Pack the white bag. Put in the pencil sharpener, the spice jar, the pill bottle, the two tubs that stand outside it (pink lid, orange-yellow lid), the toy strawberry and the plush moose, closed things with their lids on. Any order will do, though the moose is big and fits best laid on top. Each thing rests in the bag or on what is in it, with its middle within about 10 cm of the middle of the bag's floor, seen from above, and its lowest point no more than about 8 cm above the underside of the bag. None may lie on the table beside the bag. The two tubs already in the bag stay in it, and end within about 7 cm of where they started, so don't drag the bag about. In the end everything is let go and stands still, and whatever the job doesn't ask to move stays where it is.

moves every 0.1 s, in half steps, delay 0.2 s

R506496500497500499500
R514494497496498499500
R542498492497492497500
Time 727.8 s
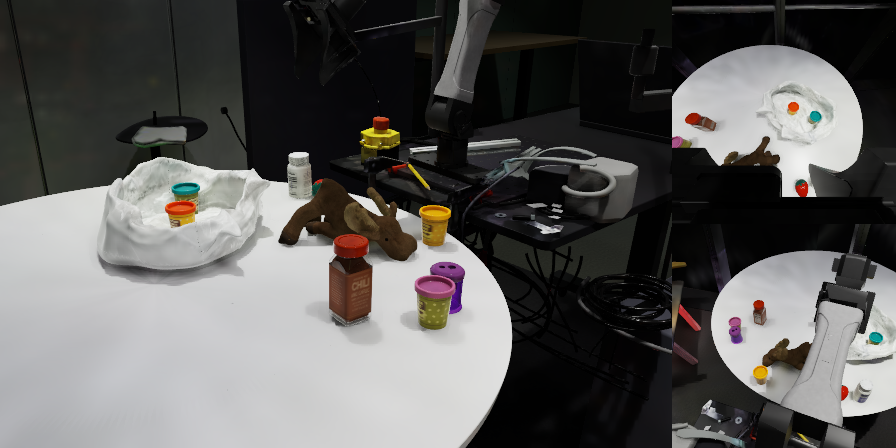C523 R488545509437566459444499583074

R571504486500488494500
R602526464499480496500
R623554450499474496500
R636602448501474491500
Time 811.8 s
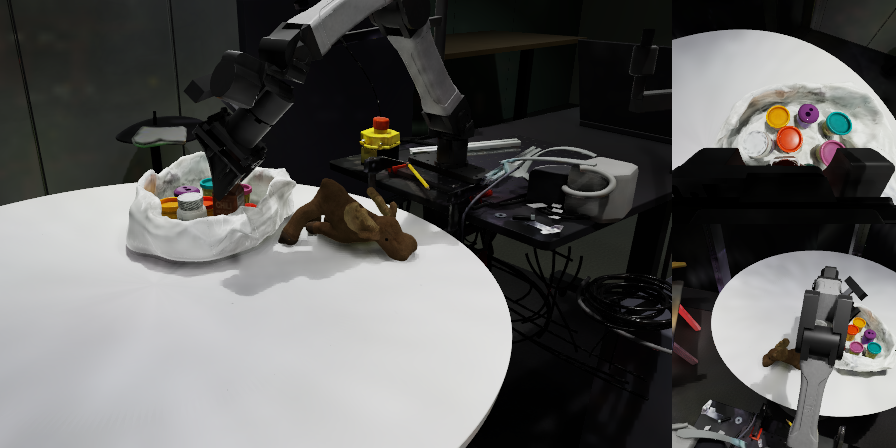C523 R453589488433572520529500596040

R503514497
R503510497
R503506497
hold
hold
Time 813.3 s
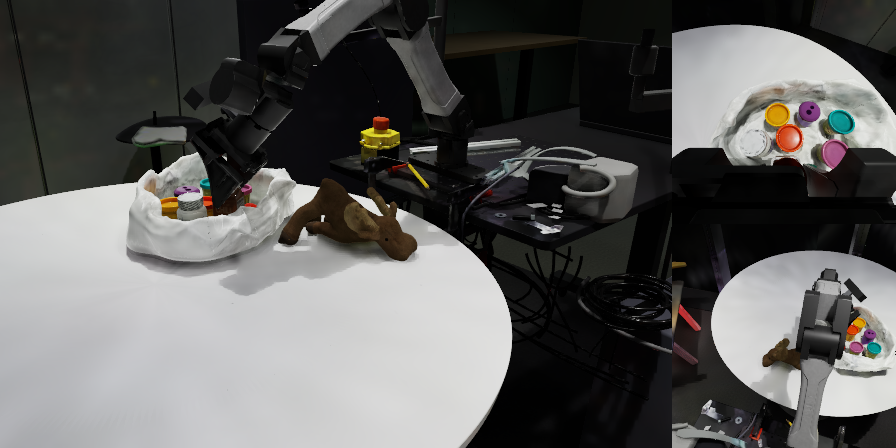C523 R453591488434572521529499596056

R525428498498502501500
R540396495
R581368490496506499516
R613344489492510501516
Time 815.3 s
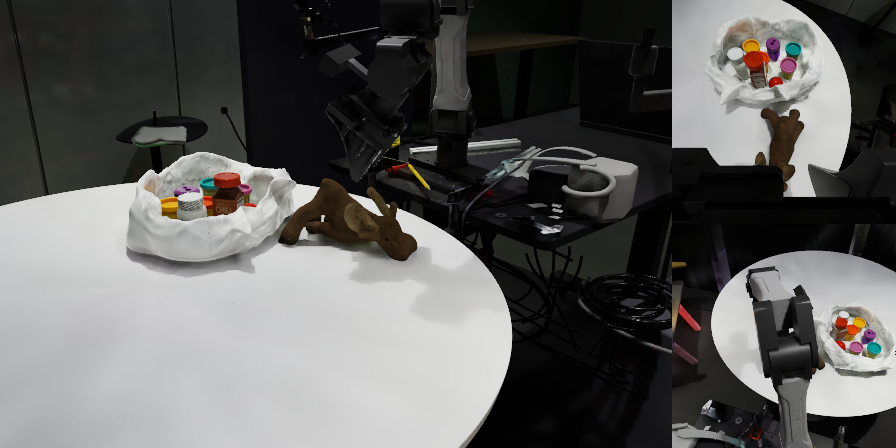C523 R510577482448581527541495591073

R504482507492502501500
R503488501
hold
R500506500
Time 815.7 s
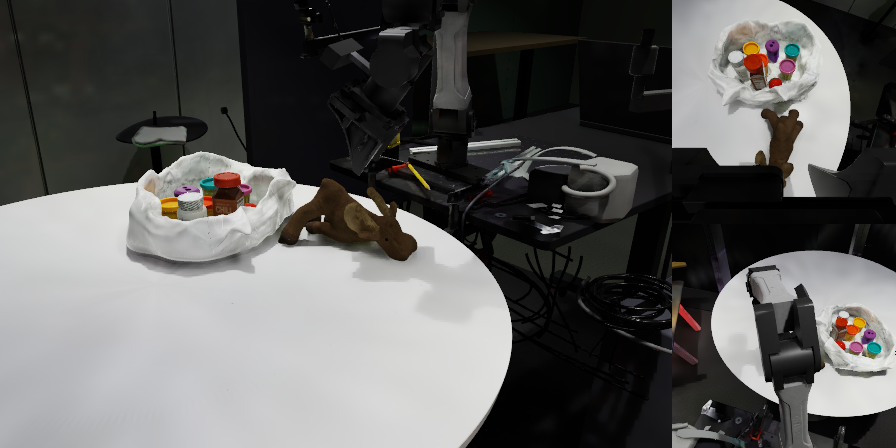C523 R511574483447581524541499591073

R500506500
R500504500
hold
hold
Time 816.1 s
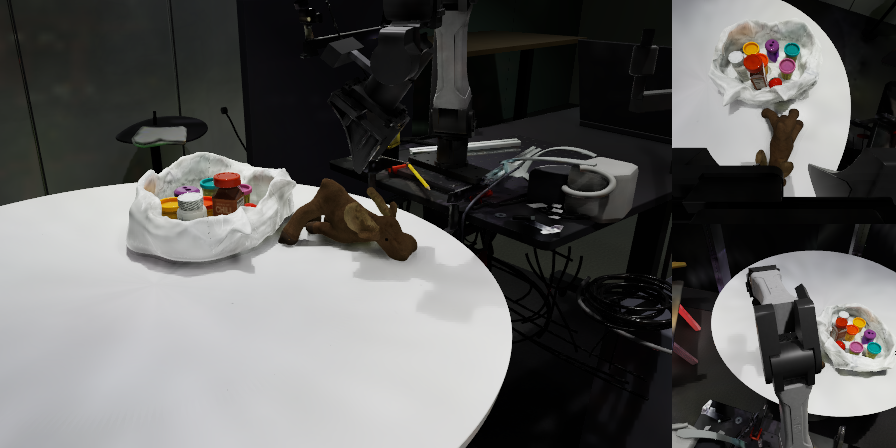C523 R511575483448582524541499591073

R487512492497498503500
R473520484493496504500
R446548491491496505500
R421570503493494504500
R427584516499494503500
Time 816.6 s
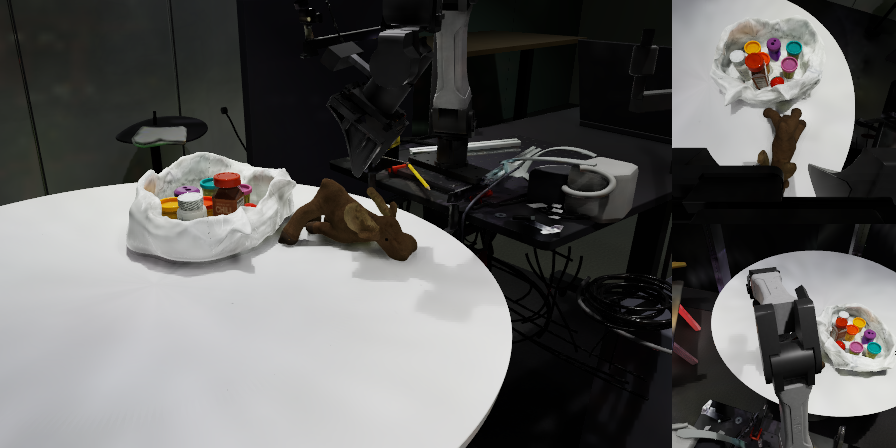C523 R509578482447582522541503591073

R446584514503494501500
R473572503504492499500
R491566499508492497500
R499552503509492495500
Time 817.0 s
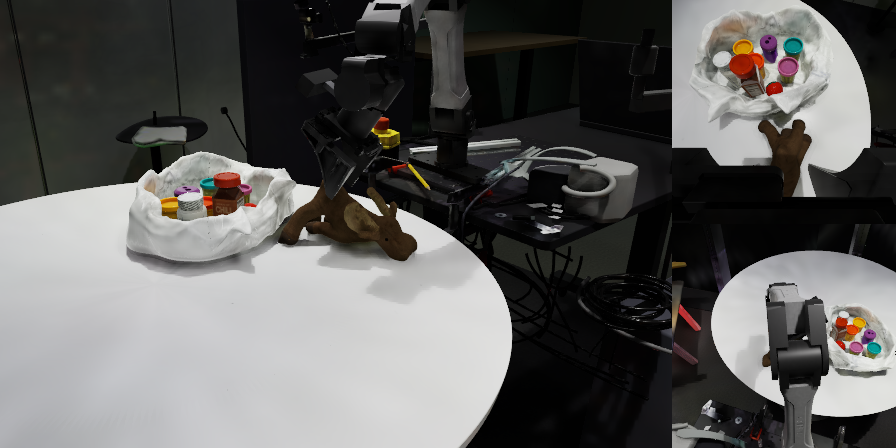C523 R500589486447582522543504590073

R502540506511492494500
R502528506509494495500
R502524506509494497500
R503524508509494497500
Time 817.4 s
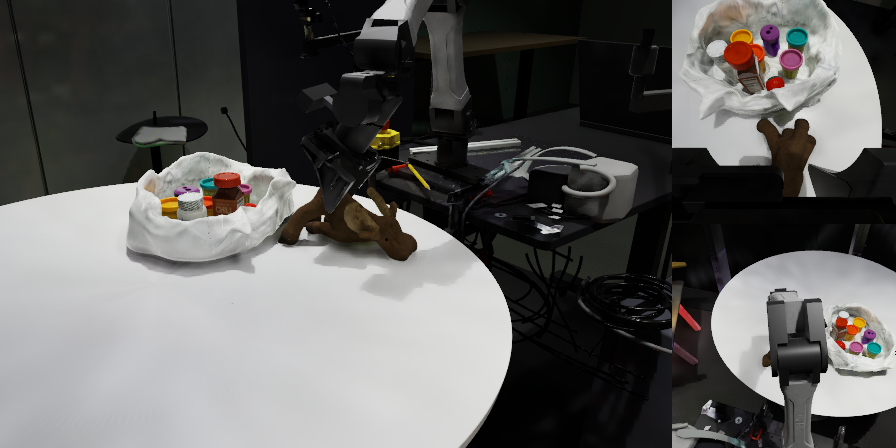C523 R500593486447582521542504591073

R503524508511494494500
R503522508511494494500
R502520506509494497500
R502518506508496497500
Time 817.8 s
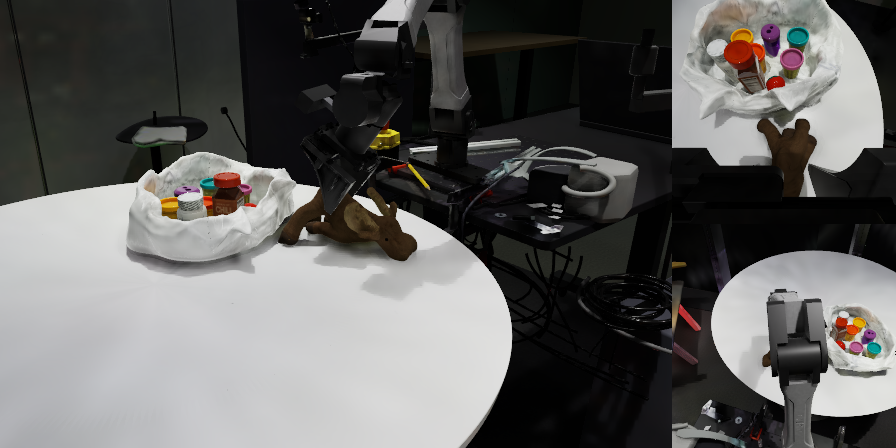C523 R500593486447582522541503591073

R501510502
R499504503
hold
hold
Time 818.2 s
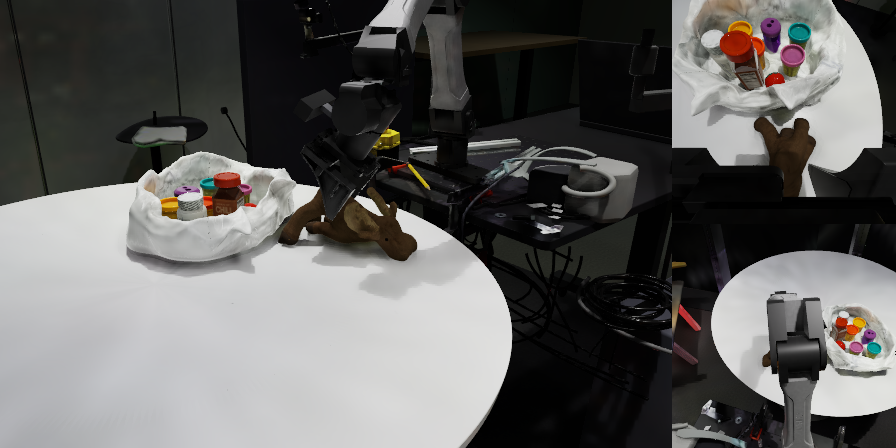C523 R501596487448582523540499592073

hold
R498500501500500500460
R498500501500500500460
R500500500500500500460
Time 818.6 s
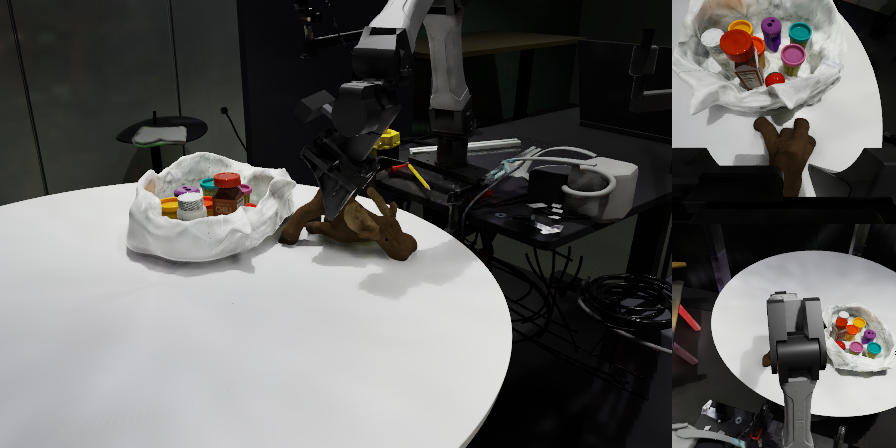C523 R501596487448582523539499592060

R500500500500502500461
R501500502502502499462
R501500502502500499462
R501500502502500499462
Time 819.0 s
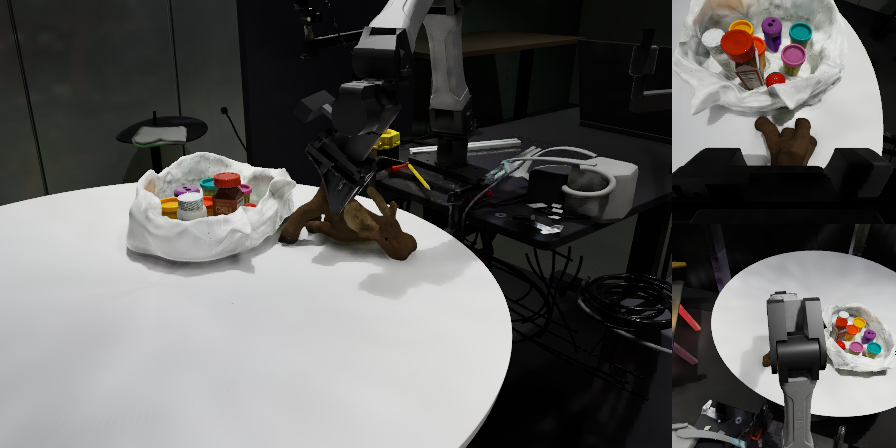C523 R500596487447582523539499592038

R501484502
R503470501500502500490
R506434500
R511402496499502503490
R515366493497500503490
R519344494496498506490
R507328502496488506490
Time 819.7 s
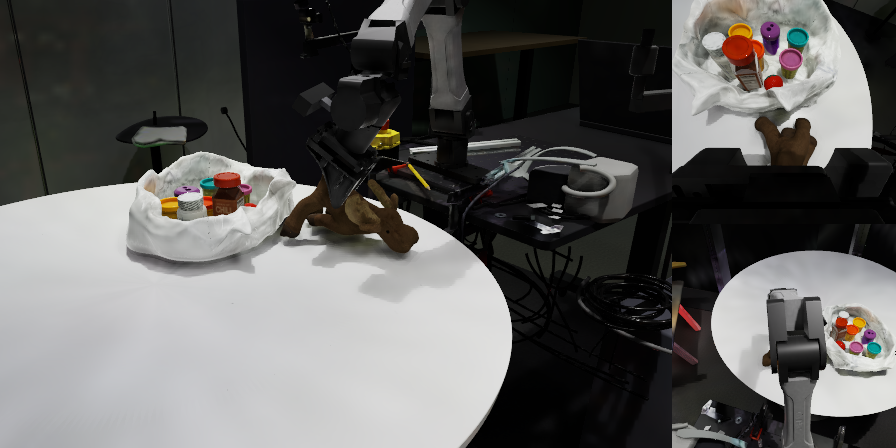C523 R501590487449582526539495592038

R491324511496480508490
R435346514493464517490
R387370511489450525490
R348406526493440528490
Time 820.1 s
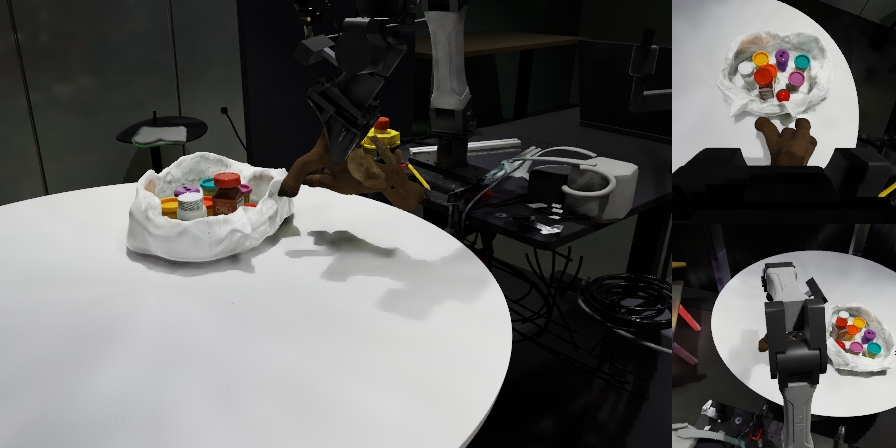C523 R499569483445581518531500595038

R327426525491430530490
R333450525496420527490
R342468526501416523490
R344464521499414523490
